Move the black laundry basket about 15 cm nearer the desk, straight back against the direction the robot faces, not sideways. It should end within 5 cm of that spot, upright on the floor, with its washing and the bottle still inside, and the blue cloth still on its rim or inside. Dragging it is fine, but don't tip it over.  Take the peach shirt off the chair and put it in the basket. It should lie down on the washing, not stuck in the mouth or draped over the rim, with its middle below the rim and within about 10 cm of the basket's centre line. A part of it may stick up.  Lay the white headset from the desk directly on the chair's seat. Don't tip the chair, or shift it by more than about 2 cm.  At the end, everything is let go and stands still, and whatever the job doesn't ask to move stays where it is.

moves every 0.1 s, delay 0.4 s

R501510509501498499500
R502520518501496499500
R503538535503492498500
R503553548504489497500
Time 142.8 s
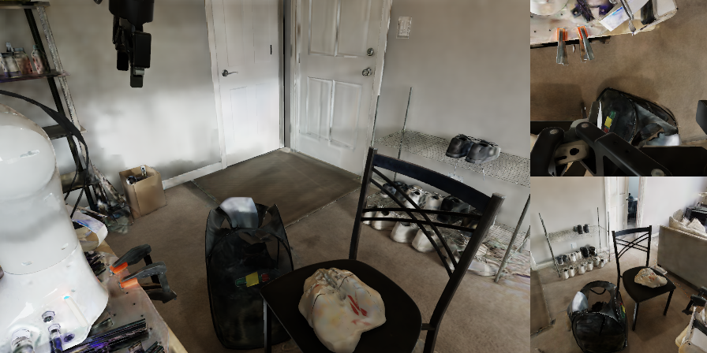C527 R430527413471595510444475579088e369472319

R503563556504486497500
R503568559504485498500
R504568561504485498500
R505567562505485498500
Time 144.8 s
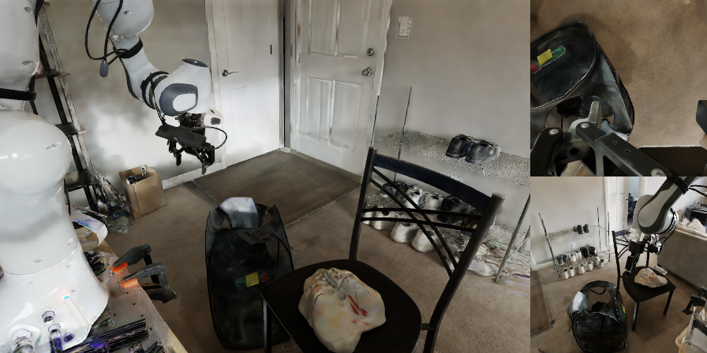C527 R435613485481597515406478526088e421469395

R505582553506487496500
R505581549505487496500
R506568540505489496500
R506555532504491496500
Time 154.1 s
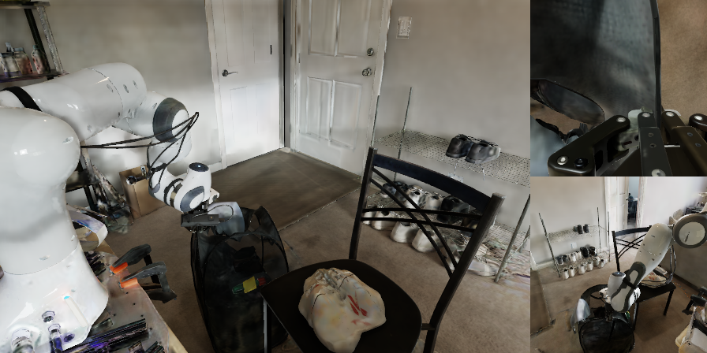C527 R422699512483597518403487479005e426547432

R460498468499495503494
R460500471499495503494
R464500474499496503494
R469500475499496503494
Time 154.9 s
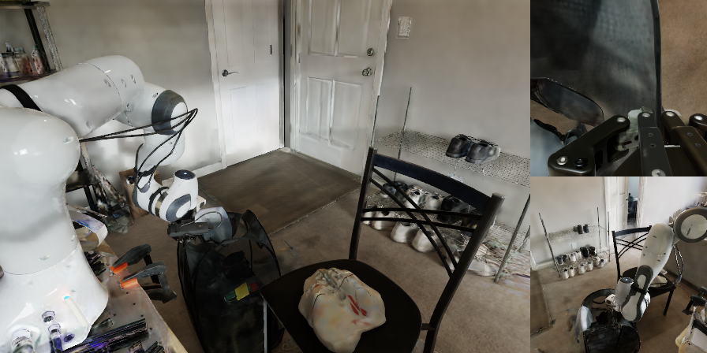C527 R412700501482597517405487471005e426543433

R476500478498497503495
R481500481498497503494
R487500483498498502494
R491500485498498502494
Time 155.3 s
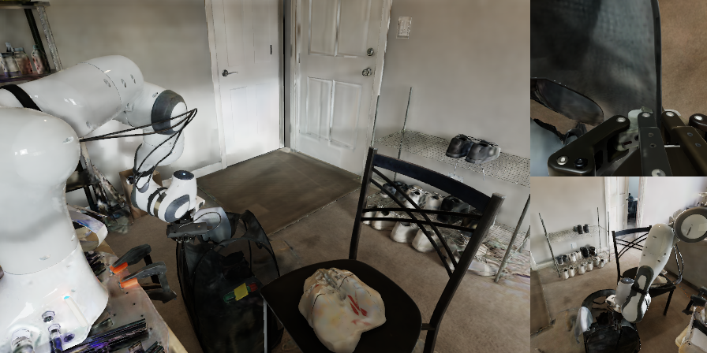C527 R411700500482597517405487470005e425542433

R493500487
R495500490
R498500493
R501500496
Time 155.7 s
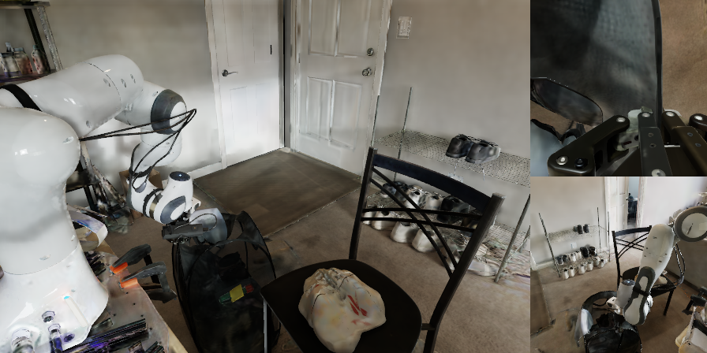C527 R407700498480597516406486469005e425542433

R502500499
R503500500
R503500501
R503500501
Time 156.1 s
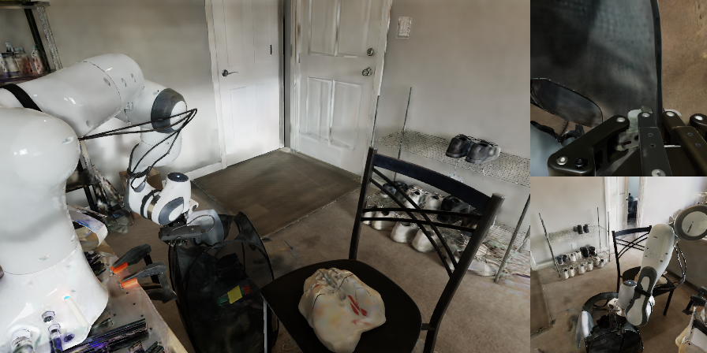C527 R405700495479597515407485468006e426541433

R503500502
R503500502
R503500502
R502500501
R502501501
R502501501
R501501501
R501501501
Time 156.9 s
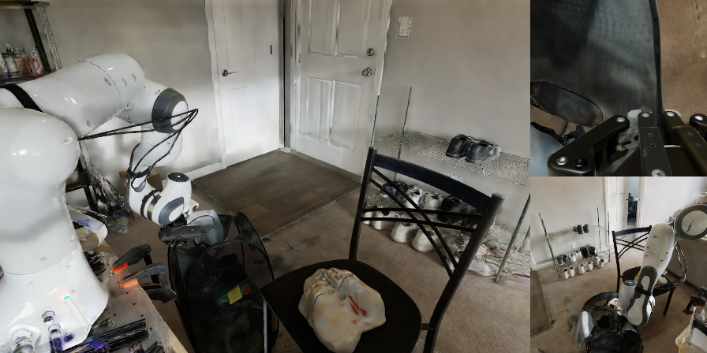C527 R405700495478597515407484468006e426541432

R501501501500500499540
R501501501500500499540
R501501501500500499540
R503505498500500499540
R502510493500500499532
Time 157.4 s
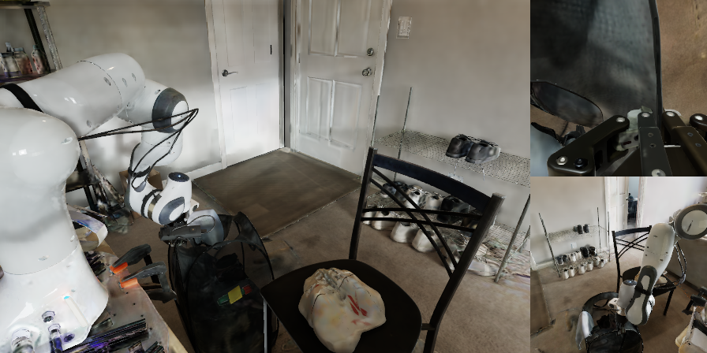C527 R405699495478597514407484468006e427541432

R501512492500500499523
R501511495500500499514
R501509499501501499505
R501506503
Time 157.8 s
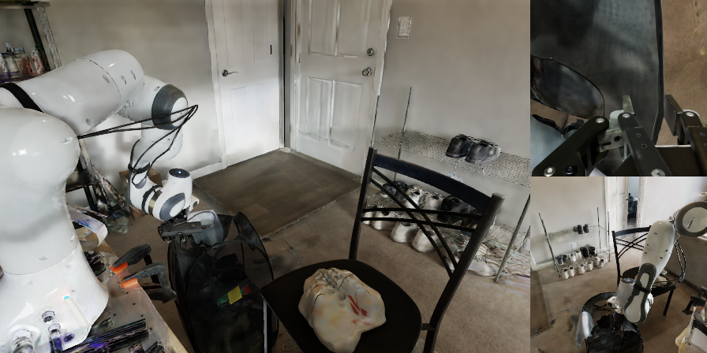C527 R405697497478596515407484468038e427539433

R501504505
R501502506
R500502506
R500501505
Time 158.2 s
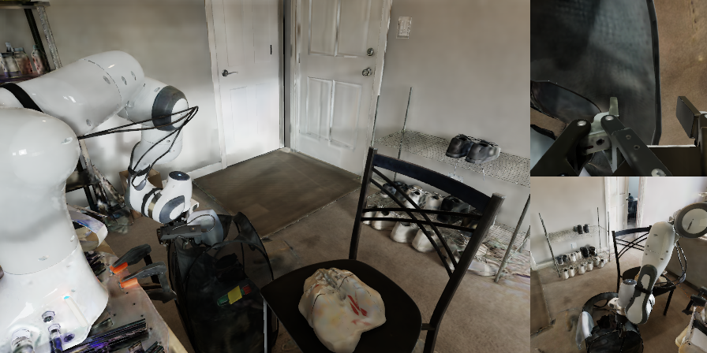C527 R405699494478597513407483468057e427540432

R500501503
hold
R503486497
R507472495
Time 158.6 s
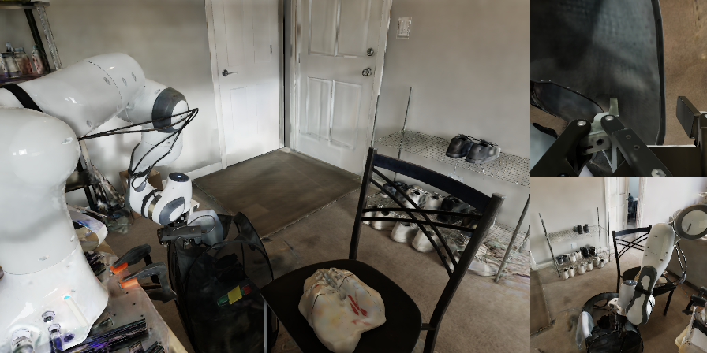C527 R405700495479597515406484468057e426541432

R511447490
R516425483
R524410475
R530403467497499502500
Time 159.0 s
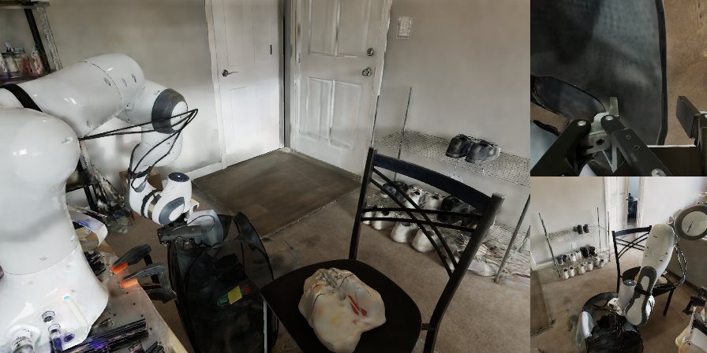C527 R405699496479597516406485468057e426540432

R544414457495506502531
R554427447493511501531
R564450442492516501527
R568467441491519501518
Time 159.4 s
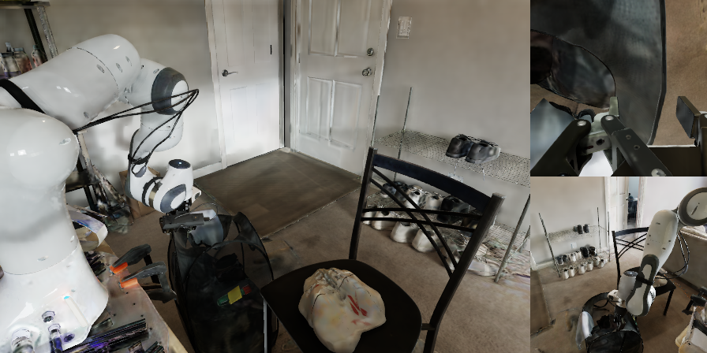C527 R411684497481596518406487469057e429527431

R570480443491520502509
R571487446491521502500
R570489450492521502500
R570489452492521502500
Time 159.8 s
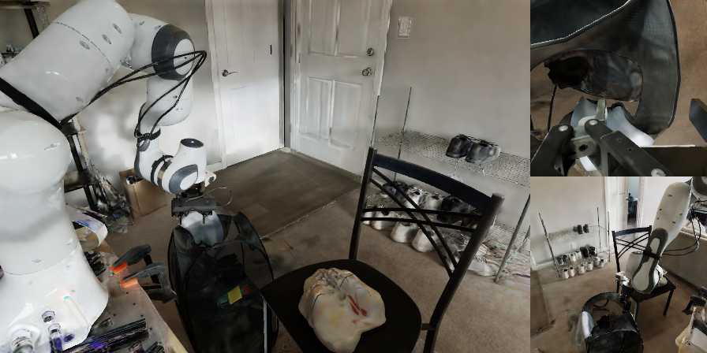C527 R430667489484597519403488481082e438509422

R569488454492521502500
R569488456493521502500
R569488459493522502500
R570489461494522502500
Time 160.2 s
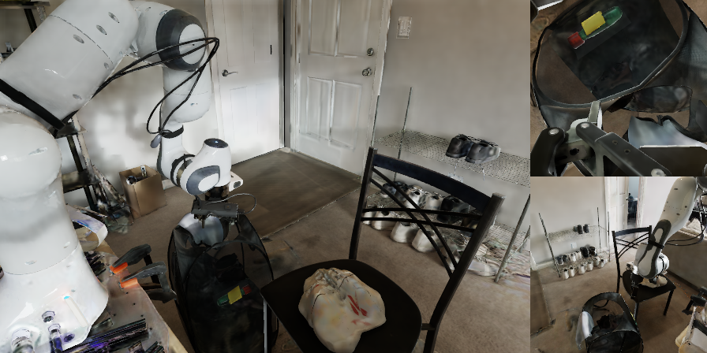C527 R455665476489598516401489504088e446504415

R570491462494522502500
R570492463494522503500
R570493463494522503500
R571495464495522503500
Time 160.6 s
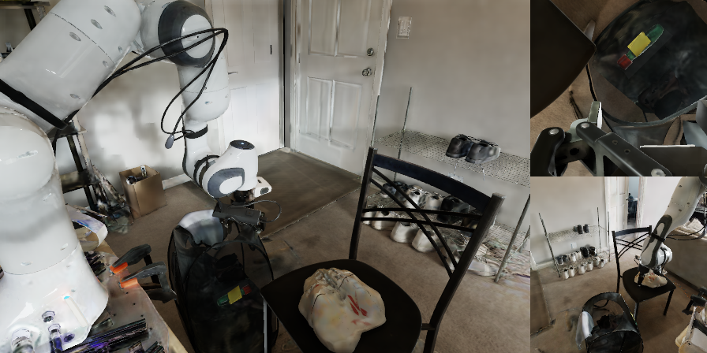C527 R479664463495599512404492526088e452503409

R571499464495523502500
R571504463495524502500
R568512463495523503500
R566517464495521503500
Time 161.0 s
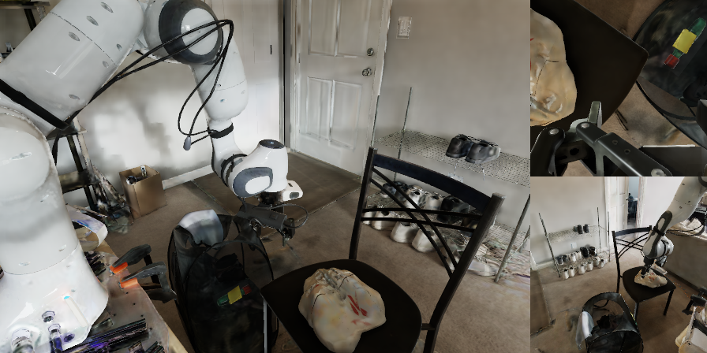C527 R503662452499600508412495547088e457503405

R552521469496517503500
R539522475497514503500
R520519485498509504500
R507513492499506504500
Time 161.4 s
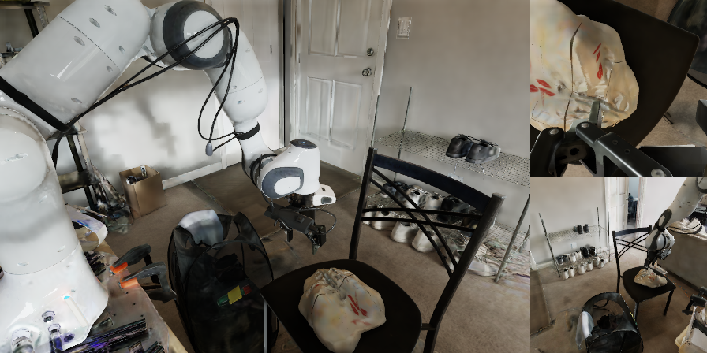C527 R526661441502600504425499566088e461507403

R500508496499504504500
R496504496499503504500
R495502495499502504500
R494501494499502504500
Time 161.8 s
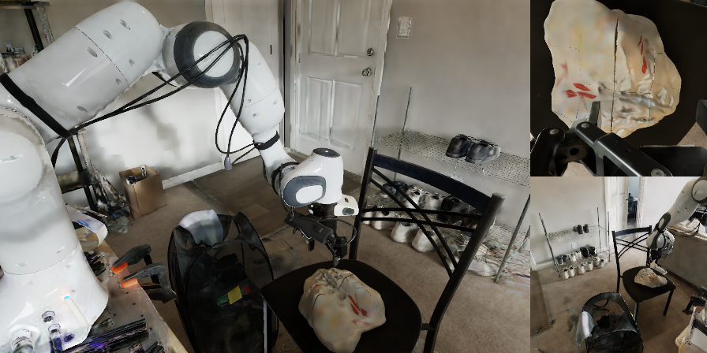C527 R539665435503600501434501575088e465515401

R496501494499501504500
R498500495
R500500496
R500500498
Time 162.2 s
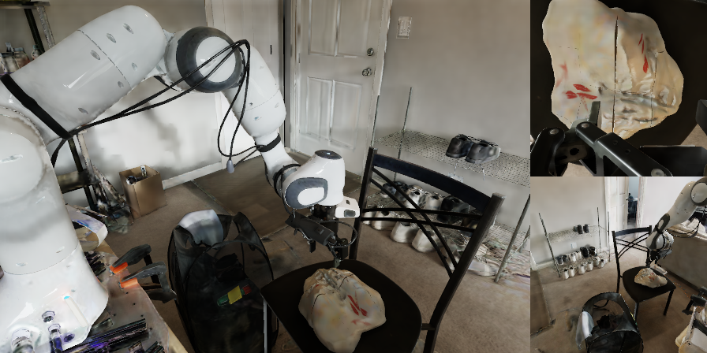C527 R540667435502600501435501576088e466517401

hold
hold
R499500502
hold
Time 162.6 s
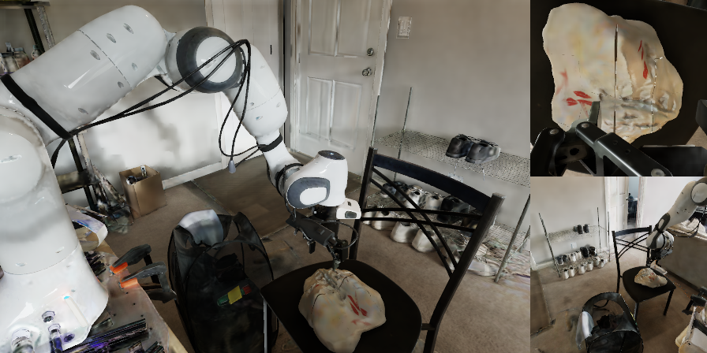C527 R539667434499600500436500577088e466517401

hold
hold
hold
hold
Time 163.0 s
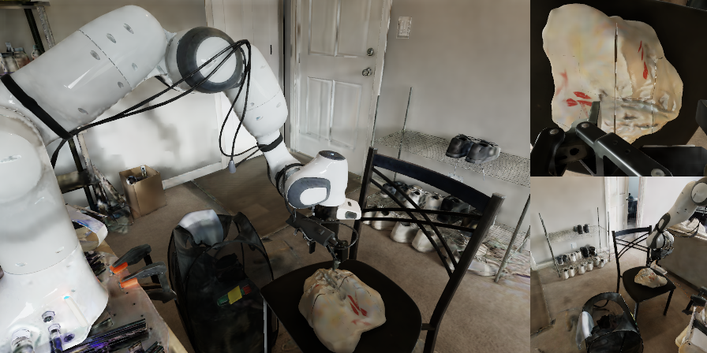C527 R539667434499600500436499577088e467517401

R501513499
R501525499
R502547498
R503564498
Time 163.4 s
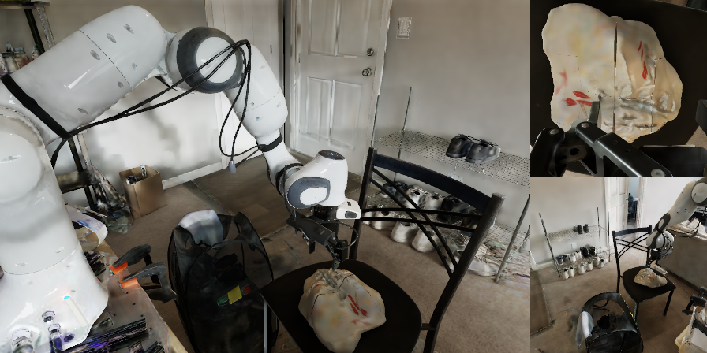C527 R539667434499600500435500576088e467517401

R505567499
R508564501501499497500
R510551503501499496500
R511539505502499496500
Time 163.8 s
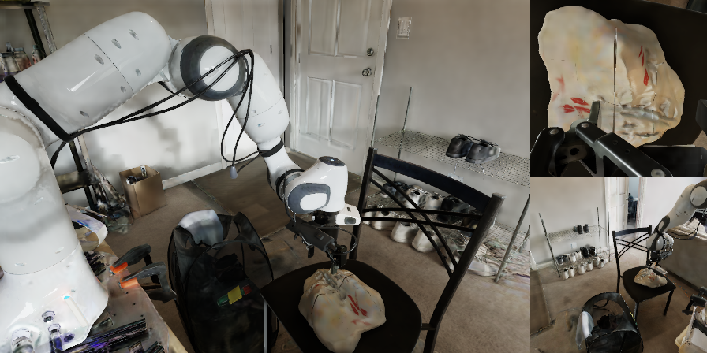C527 R538673433497600499436499577088e468522401

R511530506502499496500
R511526506502500496500
R510524505501500497500
R508525504501500497500
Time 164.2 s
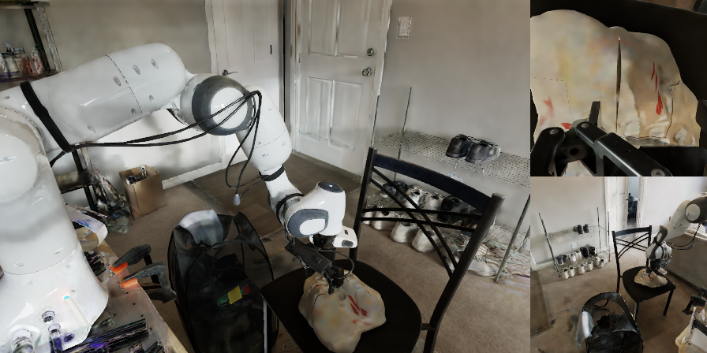C527 R537690431496600499435499576088e470536400

R506520503
R504514503
R503511503500500498460
R502510503500500498460
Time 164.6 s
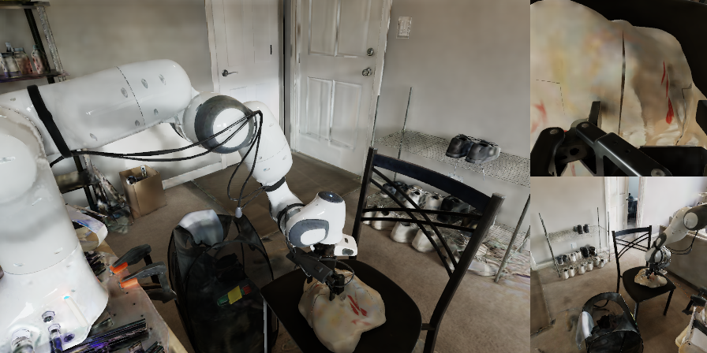C527 R538697432497600500435499576088e470544400

R501510503500500498460
R498512505501499499460
R498513503501499499460
R500513499500500498460
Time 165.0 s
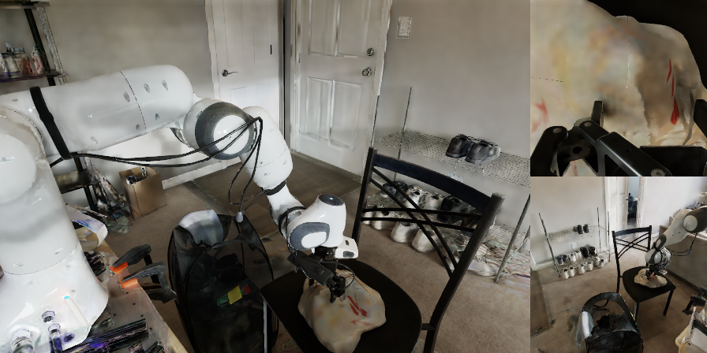C527 R540698432498600500435499576080e470546399

R500513498500500498460
R500513498500500498460
R500513498500500498460
R501512498
